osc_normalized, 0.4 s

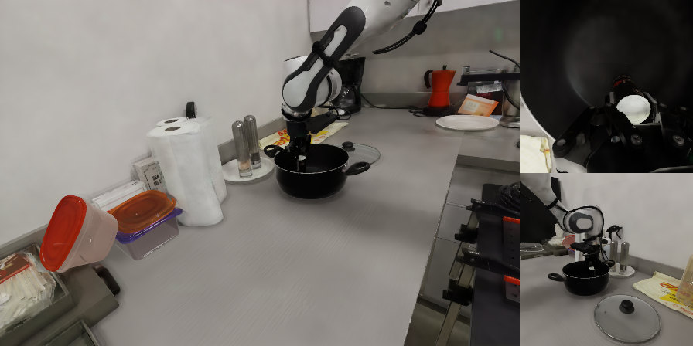R 680 -85 64, 0 0 -100, 0 100 0, 41. Camera 254 591 437, 60 -67 -44, -77 -62 -12

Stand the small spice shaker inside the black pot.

[0.000, 0.000, 0.000, 0.000, 0.000, 0.000, -0.61]
